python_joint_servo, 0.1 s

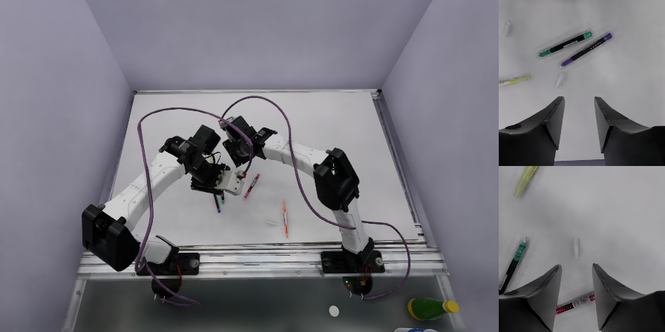R joints 47 123 102 -34 6 9, 363 73 76, 44 34 -83, 60 -80 -1, 36. L joints -32 77 70 -70 14 75, 219 162 157, 4 -33 -94, -95 29 -14, 36. Camera -167 45 951, 49 -1 -87, -1 -100 0
right.servo_j([0.823, 2.155, 1.774, -0.594, 0.102, 0.155])
right.gripper.move(0.036)
left.servo_j([-0.553, 1.349, 1.222, -1.226, 0.253, 1.317])
left.gripper.move(0.036)

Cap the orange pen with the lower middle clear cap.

right.servo_j([0.826, 2.173, 1.754, -0.556, 0.113, 0.162])
